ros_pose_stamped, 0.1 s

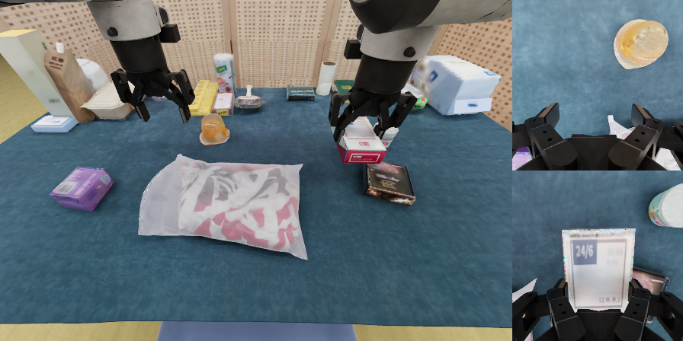R 449 -217 83, -1 0 -100, -8 -100 0, 61. L 509 184 103, 0 0 -100, -11 -99 0, 84. Camera 113 -12 337, 70 0 -71, -1 -100 -2
right_pose: {position: {x: 0.4491, y: -0.2174, z: 0.0833}, orientation: {x: 0.999, y: -0.040, z: -0.003, w: 0.002}}
right_gripper: {position: 0.0611}
left_pose: {position: {x: 0.5093, y: 0.1845, z: 0.1029}, orientation: {x: 0.998, y: -0.055, z: 0.001, w: 0.002}}
left_gripper: {position: 0.0845}

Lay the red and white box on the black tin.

right_pose: {position: {x: 0.4155, y: -0.2459, z: 0.0853}, orientation: {x: 0.997, y: -0.081, z: 0.002, w: 0.001}}
right_gripper: {position: 0.0210}
left_pose: {position: {x: 0.5399, y: 0.1536, z: 0.1013}, orientation: {x: 0.998, y: -0.055, z: -0.001, w: -0.001}}
left_gripper: {position: 0.0849}
